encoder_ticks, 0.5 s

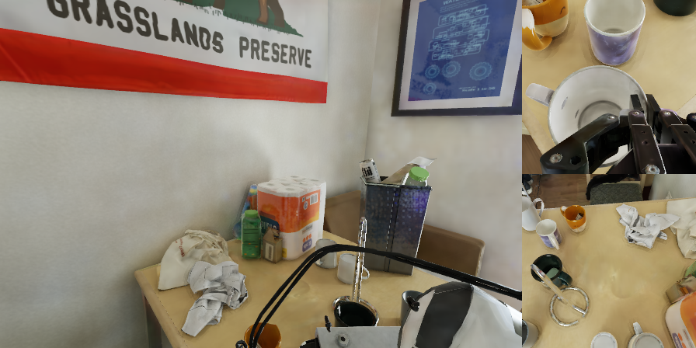R joints 2 19 44 -139 -75 127 -40, 410 266 114, 50 -36 -79, -59 -81 0, 10. Camera 257 577 573, 77 -60 -21, -61 -79 2
2066,2261,2553,472,1196,3491,1597,10

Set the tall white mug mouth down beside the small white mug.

2057,2229,2565,462,1225,3499,1574,0
